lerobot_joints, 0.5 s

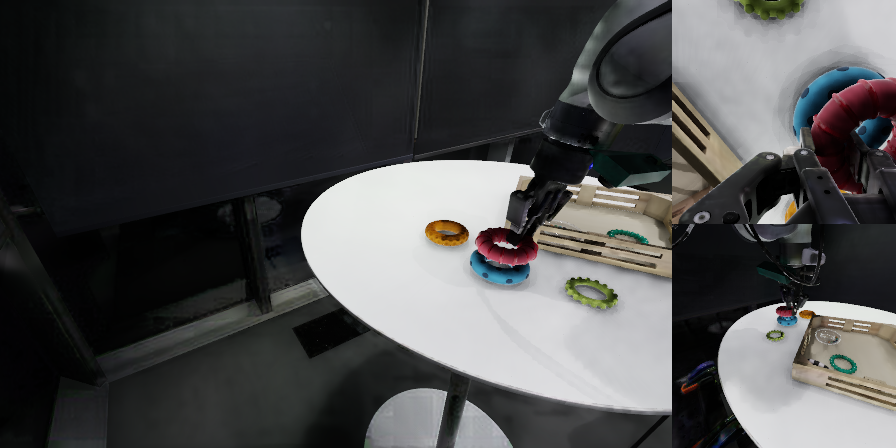R joints 5 8 -1 -136 15 151 -6, 546 49 64, 14 15 -98, 3 99 15, 29. Camera 284 561 360, 77 -43 -47, -51 -86 -4
{"j1.pos": 4.6, "j2.pos": 8.2, "j3.pos": -1.1, "j4.pos": -135.7, "j5.pos": 14.9, "j6.pos": 150.9, "j7.pos": -5.8, "grip.pos": 32}

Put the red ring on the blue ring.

{"j1.pos": 3.9, "j2.pos": 8.9, "j3.pos": -0.6, "j4.pos": -134.8, "j5.pos": 15.2, "j6.pos": 150.6, "j7.pos": -6.3, "grip.pos": 0}
